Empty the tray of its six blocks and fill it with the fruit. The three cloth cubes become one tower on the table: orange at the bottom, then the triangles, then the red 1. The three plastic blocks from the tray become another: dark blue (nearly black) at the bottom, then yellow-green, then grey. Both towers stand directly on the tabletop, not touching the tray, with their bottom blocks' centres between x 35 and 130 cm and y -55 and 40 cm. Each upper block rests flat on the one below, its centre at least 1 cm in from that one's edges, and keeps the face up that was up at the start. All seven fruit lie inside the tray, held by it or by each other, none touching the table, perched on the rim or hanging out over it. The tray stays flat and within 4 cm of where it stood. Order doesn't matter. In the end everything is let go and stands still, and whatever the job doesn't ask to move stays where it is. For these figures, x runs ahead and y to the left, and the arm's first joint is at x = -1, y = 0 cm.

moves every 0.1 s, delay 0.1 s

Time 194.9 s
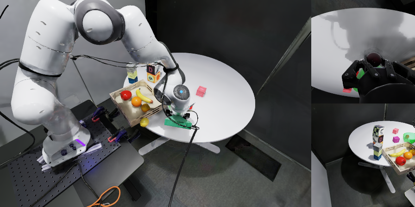C549 R532688381507596529403500523054e456537365

R486493488499500504490
R483482479498500505490
R479471472498500504490
R477454465498503503490
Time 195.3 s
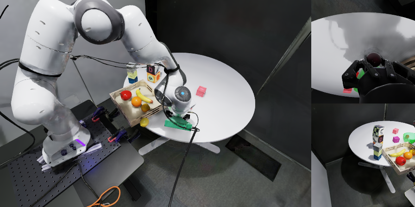C549 R531687377504596529403497523054e454535364

R475441463498508502490
R475426477499512502490
R475416493499514501490
R468431516499513501490
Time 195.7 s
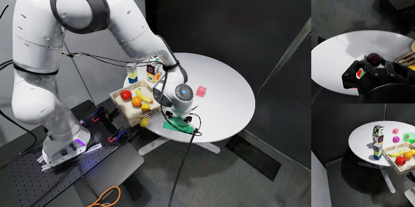C549 R530672367507596527405498532054e446526360

R461451533499512500490
R454471540499511501490
R463485526497508500490
R466492523497508499490
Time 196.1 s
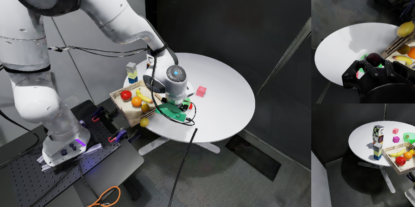C549 R522660379509595529409496541054e435517359

R468493523497509499490
R467492529497511498490
R472491525498509498490
R471491529499509497490
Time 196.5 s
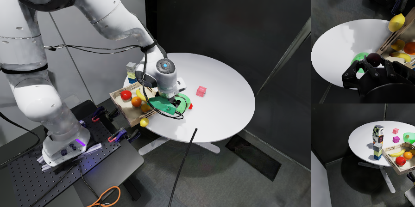C549 R515660387510596526412497548054e430515361

R471490530499510497490
R468490534500511497490
R473490527500509497490
R472490529500510497490
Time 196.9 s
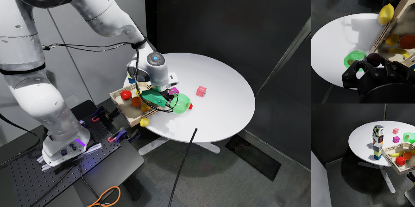C549 R508660397513596524416498554054e426514363

R472490529500511497490
R469490534500511497490
R473491528500509497490
R472492528500509497490
